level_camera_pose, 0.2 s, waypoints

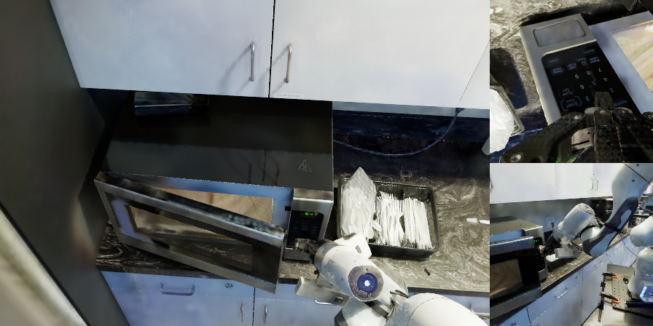R 170 1114 605, -21 74 64, -94 -34 9, 0. Camera 1310, 0 79 62, 100 0 0
R542779401479574564406466509000

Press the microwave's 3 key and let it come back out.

R542779401479574564407466509000
